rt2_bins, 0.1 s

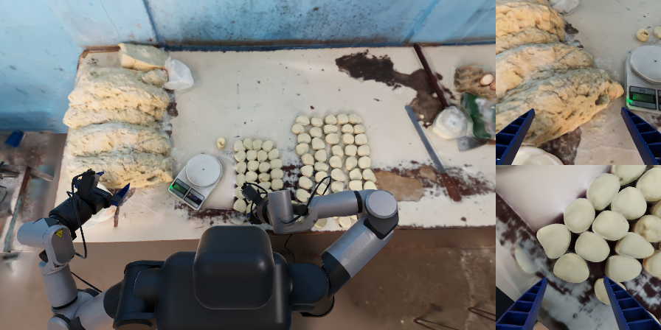R 262 -97 64, 24 23 -94, 70 -71 1, 70. L 338 409 186, 74 -31 -60, -39 -92 -1, 102. Camera 67 -46 1144, 33 -2 -95, -1 -100 2

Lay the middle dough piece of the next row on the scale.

0 128 129 128 128 128 128 81 128 128 128 128 128 128 0
